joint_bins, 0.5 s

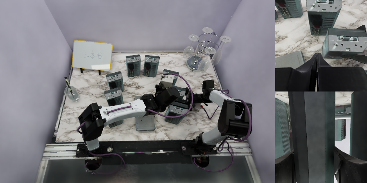R joints -11 89 44 -34 -51 104, 293 -200 103, 25 74 -62, -94 33 1, 59. L joints -68 102 83 -17 -43 -32, 276 -99 207, 86 -29 -42, -28 -96 7, 3. Camera -146 61 940, 50 -1 -87, -2 -100 1

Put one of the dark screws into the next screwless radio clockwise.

128 128 128 128 128 128 135 116 164 161 157 108 156 0
